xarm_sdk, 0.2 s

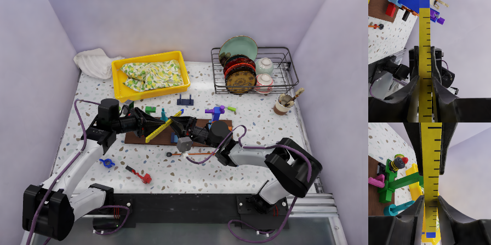R 266 51 211, 29 96 4, 46 -18 87, 18. L 243 87 229, 39 -85 -36, 47 -16 87, 18. Camera -159 8 966, 49 -1 -87, 0 -100 1
right.set_servo_cartesian([265.8, 51.2, 210.8, 87.1, -29.1, 164.5])
right.set_gripper_position(177)
left.set_servo_cartesian([243.4, 87.0, 229.3, 112.6, 19.4, 32.5])
left.set_gripper_position(177)

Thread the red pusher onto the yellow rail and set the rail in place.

right.set_servo_cartesian([265.8, 51.2, 210.8, 87.0, -29.2, 164.6])
right.set_gripper_position(27)
left.set_servo_cartesian([243.4, 87.0, 229.3, 112.6, 19.5, 32.4])
left.set_gripper_position(339)
